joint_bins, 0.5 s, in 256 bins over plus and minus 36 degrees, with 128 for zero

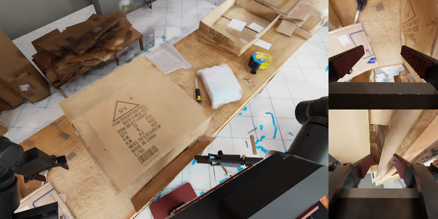R joints -148 91 72 -108 138 32 -63, 173 -147 129, 55 77 -34, -20 -27 -94, 53. L joints 51 71 -96 -112 -48 142 -50, 371 478 319, -1 1 -100, 5 -100 -1, 86. Camera 28 137 1110, 45 -23 -86, -46 -89 0

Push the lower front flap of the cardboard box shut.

141 124 124 123 125 111 140 164 128 128 128 128 128 128 128 255
